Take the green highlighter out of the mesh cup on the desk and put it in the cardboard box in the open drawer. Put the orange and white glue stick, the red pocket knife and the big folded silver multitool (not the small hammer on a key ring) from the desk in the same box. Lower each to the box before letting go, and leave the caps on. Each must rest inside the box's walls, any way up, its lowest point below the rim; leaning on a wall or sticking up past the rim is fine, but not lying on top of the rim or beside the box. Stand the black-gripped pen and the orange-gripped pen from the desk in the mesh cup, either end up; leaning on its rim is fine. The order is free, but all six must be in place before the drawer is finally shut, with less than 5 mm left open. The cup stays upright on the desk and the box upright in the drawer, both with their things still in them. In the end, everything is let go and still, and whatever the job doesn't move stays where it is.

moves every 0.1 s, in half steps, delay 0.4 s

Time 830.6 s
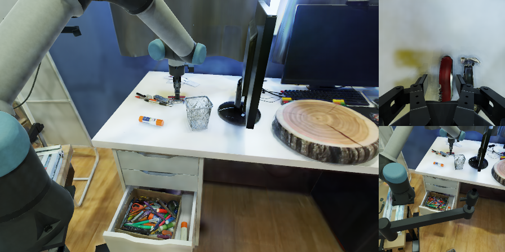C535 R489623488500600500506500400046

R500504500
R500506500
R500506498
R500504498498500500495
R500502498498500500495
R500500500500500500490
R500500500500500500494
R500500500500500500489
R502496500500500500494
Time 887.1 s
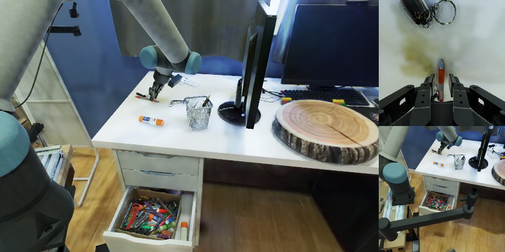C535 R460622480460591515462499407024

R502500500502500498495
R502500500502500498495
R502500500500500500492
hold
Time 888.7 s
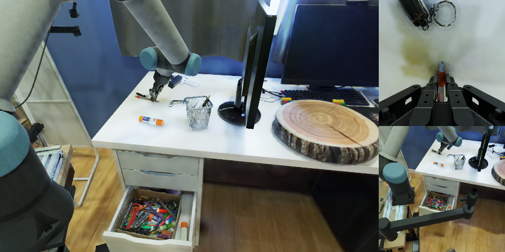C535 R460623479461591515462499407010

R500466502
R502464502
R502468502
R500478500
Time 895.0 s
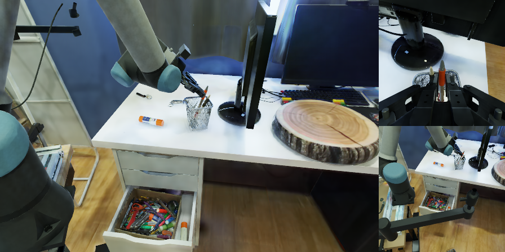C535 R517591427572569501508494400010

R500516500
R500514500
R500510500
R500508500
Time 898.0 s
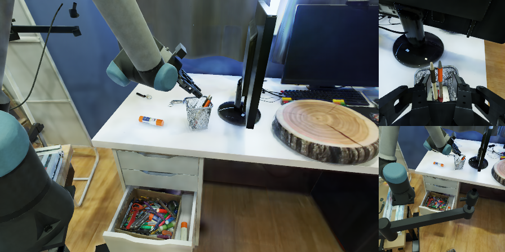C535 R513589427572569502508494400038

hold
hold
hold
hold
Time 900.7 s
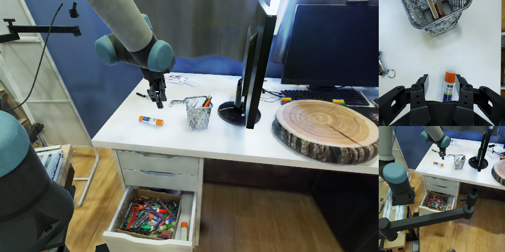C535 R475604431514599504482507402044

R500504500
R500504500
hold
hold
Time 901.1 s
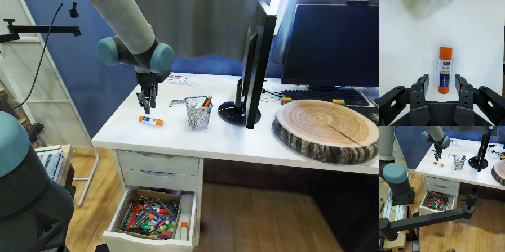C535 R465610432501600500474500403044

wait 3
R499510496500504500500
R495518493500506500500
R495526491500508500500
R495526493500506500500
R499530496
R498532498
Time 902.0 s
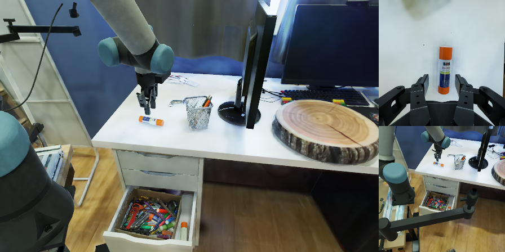C535 R465612431500600500473500404044

R500532498
R498526498
R498522498
R500520498
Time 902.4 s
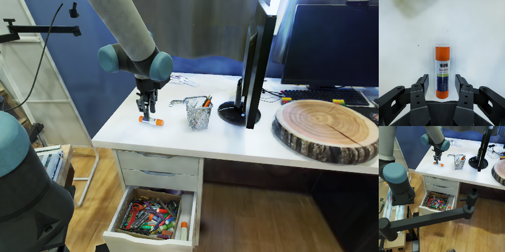C535 R464616431500600500470500405044

R500516498
R500512498
R498508498
R498508498
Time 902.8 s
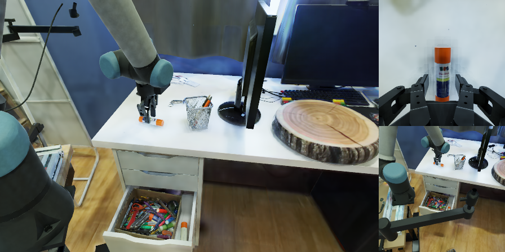C535 R464621431500600500470500405044

R498506498
hold
R500500498500500500492
R500500498500500500492
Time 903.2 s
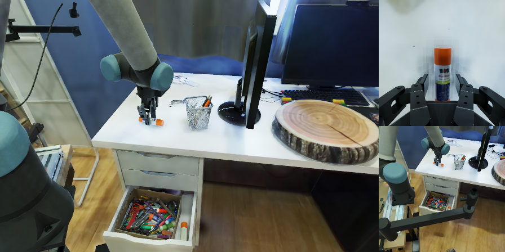C535 R464623431500600500470500405044

R500500498500500500489
hold
R500498500500500500492
R500498500500500500495
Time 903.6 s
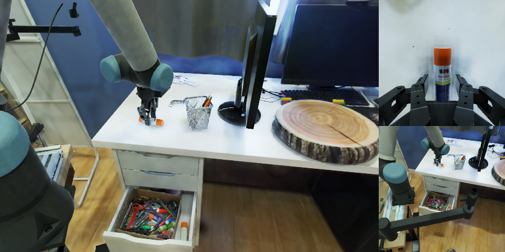C535 R464623430500600500470500405040

R500498500500500500489
R500496502502500500493
R500496502502500500479
R500496500500500500481
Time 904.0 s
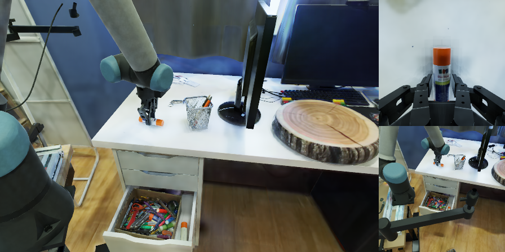C535 R464623430500600499470500405030

R502498500500500500474
R502498500500500500474
R500490502500500500474
R500484500
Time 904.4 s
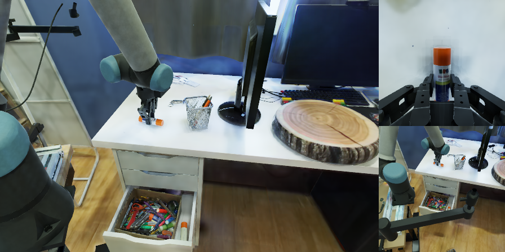C535 R464623430500600500470500405026

R500478500
R502478500
R500476502
R502476502
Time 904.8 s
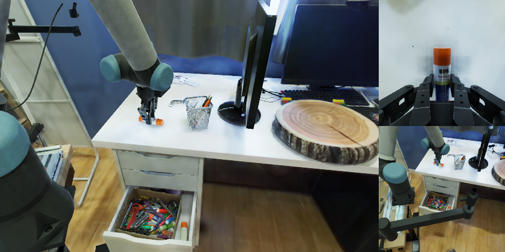C535 R464622430500600500470500405026

R502476502
R502478500
R500486500
R500492500
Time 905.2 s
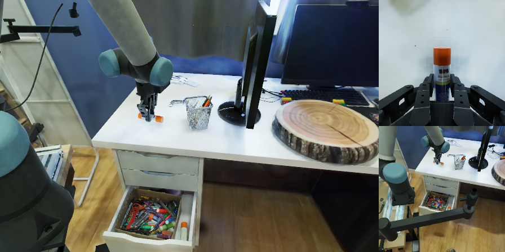C535 R464619430500600499470499405026

hold
hold
hold
hold
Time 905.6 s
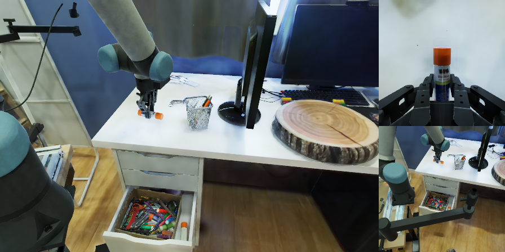C535 R464615430500600500470500405026

R512500484500506500490
R541500439498518500490
R570500374496536499490
R583500318494550501490
R572504284492560501490
R548506278492562503490
R519506299492558501490
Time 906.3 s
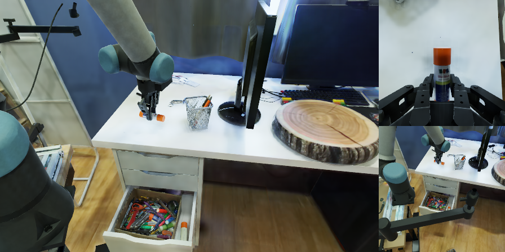C535 R468615424500600499464499407026

R497506340494548501490
R490506398496532499490
R494504453500516500490
R498500488
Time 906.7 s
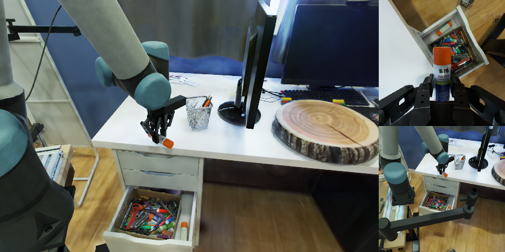C535 R479616387497600494434494426026

hold
hold
hold
hold
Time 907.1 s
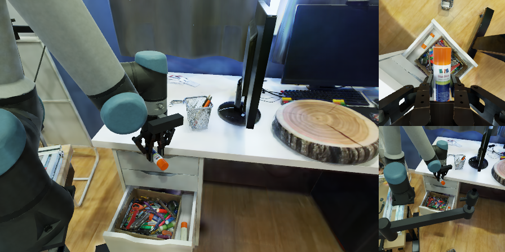C535 R478617369496600493421492439026

R502504500
R510514503500504500490
R517530506500510500490
R527546512500518498490
R533562513500522498490
R537578513502526498490
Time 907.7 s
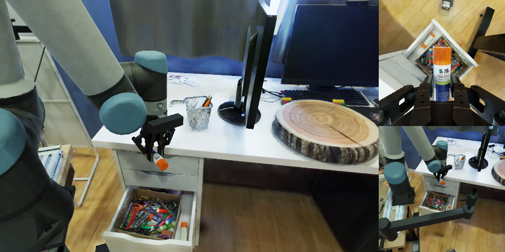C535 R479617369496600493421493439026

R537594511502528498490
R533608509503532496490
R528618504503534496490
R516626498502538498490
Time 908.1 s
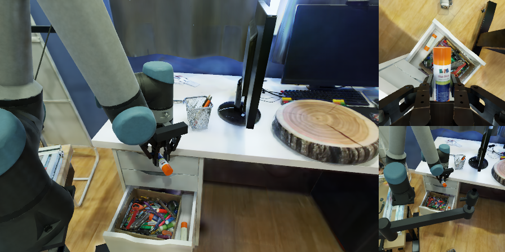C535 R483625371496600494415494448026

R505632493504538499490
R493636489502538498490
R482634483505536497490
R470628480502536498490
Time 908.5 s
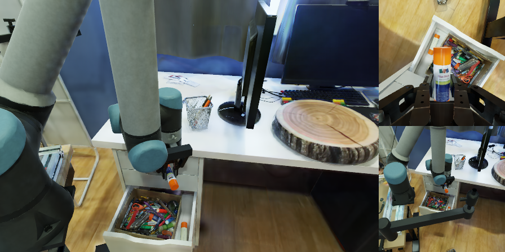C535 R489644372498600496406497466026

R459618476504536499490
R451608475502532498490
R447594475502528498490
R449580477502524500490
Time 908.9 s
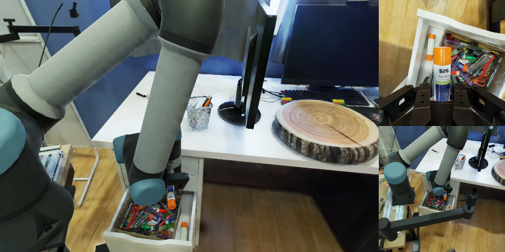C535 R488668370499600499401499489026

R454562480502522500490
R464546485502516500490
R475528489500510500490
R489514494
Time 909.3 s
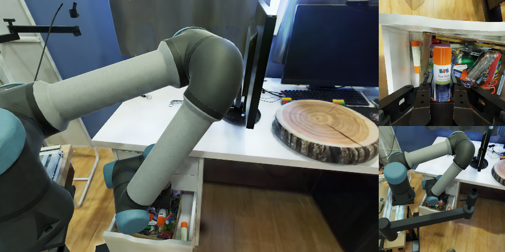C535 R480686366500600501400500508026

R496506497
hold
hold
hold
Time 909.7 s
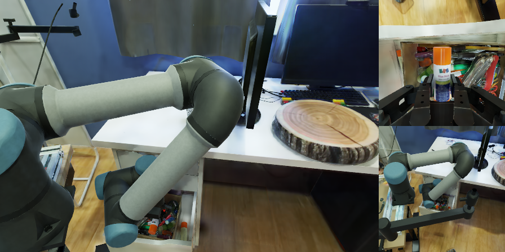C535 R474694364500600502401500517026

hold
R500508500
R500514500
R500518500
R498518500
R498518500
R498518500
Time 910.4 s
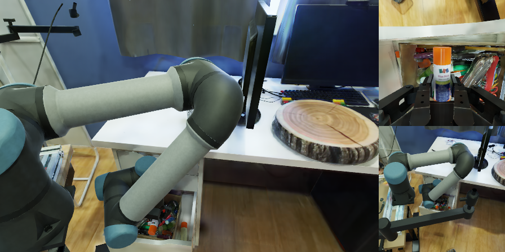C535 R474695364500600501402500518026

R500514500
R500510500
R500504500500500500514
R500502500500500500514
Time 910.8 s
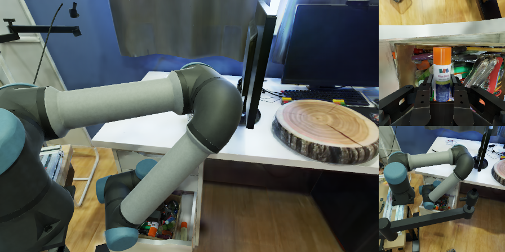C535 R473698363500600501402500518026

R500500500500500500514
R500500500500500500508
hold
hold
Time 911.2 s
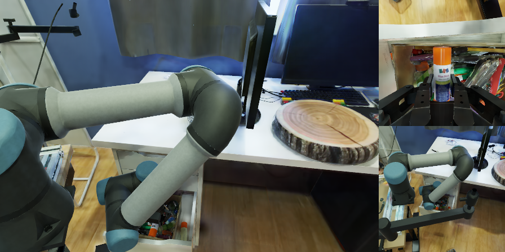C535 R473700363500600501402500518029

hold
hold
hold
hold
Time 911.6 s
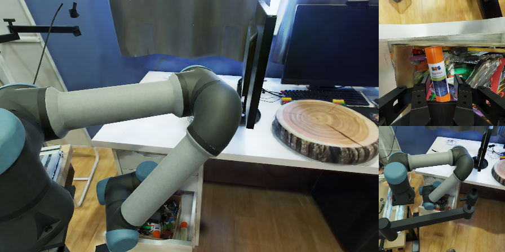C535 R473700363500600501402500518040

hold
R500490500
R500482500
R502472500
R502468502
R504466503
R502478502
R504490501
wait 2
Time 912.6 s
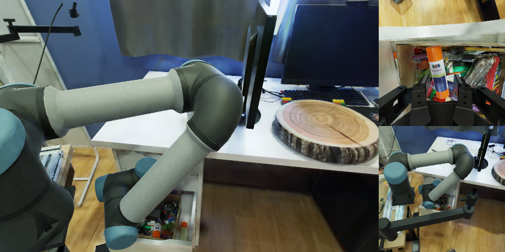C535 R473695363500600501402500518040

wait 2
R509496495502498500500
R514492488
R521488483504498503500
R523488481
R527488481504498503500
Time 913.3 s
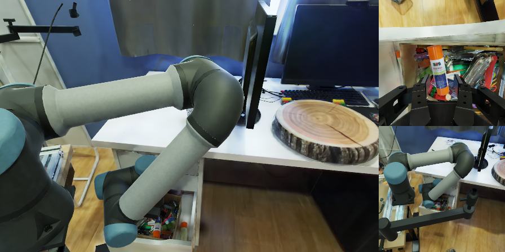C535 R474693363500600501402500518040

R525488479504496503500
R525488481503496505500
R525488479
R525488481502498502500
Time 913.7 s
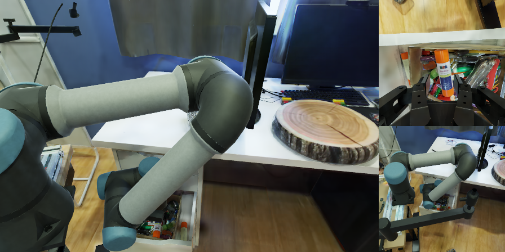C535 R477692360499600503401498517040

R525488479504498503500
R518492486
R518492484502498502500
R518490484502498502500
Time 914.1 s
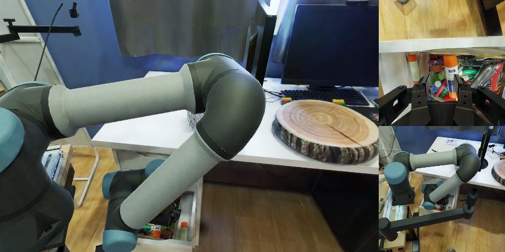C535 R481690357496600505401496515040

R525488479501498504500
R518490484
R516492484502498502500
R514494484
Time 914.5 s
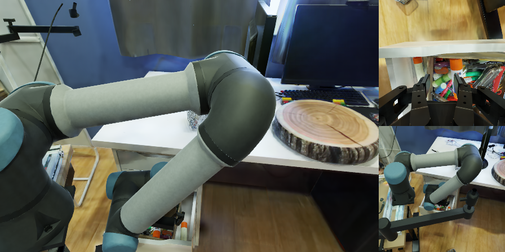C535 R484688354495600506401494513040

R517494478504498503500
R515494478
R512496471
R510498471502500502500
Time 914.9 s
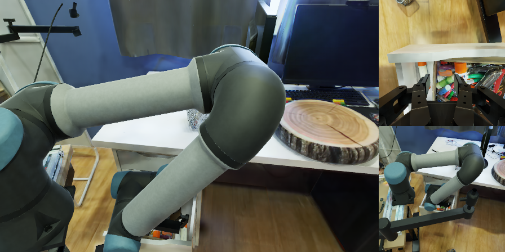C535 R487687351493599507401492512040

R509500467
R505500476
R505500475500500502500
R504500474
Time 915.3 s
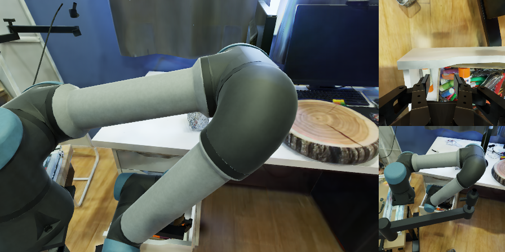C535 R490686346491599508401491512040

R505500466501500504500
R507502467
R506502469
R506506473502500502500
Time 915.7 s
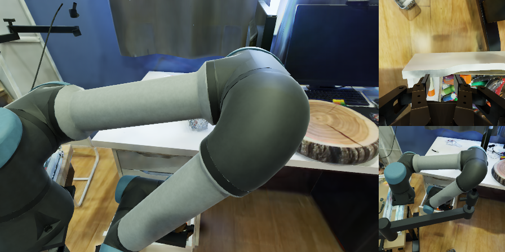C535 R491686342490599509401489512040

R504510474
R503518480
R502524486
R501530494502500500500
